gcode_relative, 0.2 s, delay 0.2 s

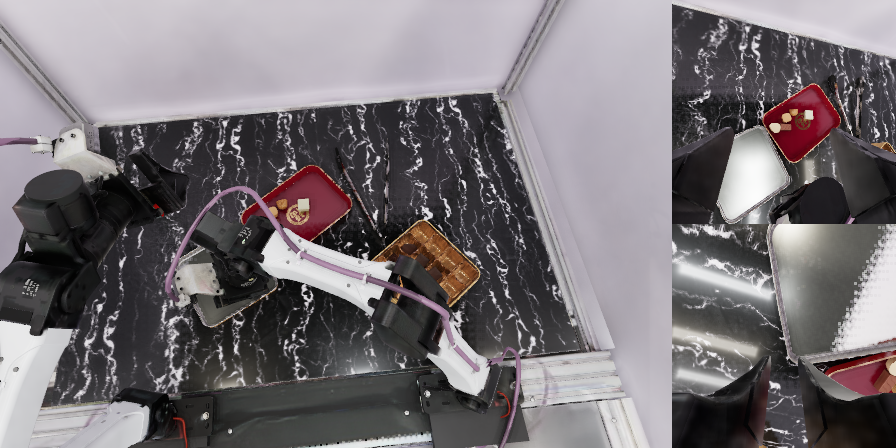R 223 122 107, -11 42 -90, 95 32 3, 27. L 338 216 344, 90 -17 -40, -1 -93 37, 87. Camera -19 -45 915, 41 -3 -91, -9 -100 -1

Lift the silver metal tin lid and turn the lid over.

T1 G91 G1 X0.3 Y-1.2 Z-7.9 A-0.4 B0.2 C0.2 S27.0
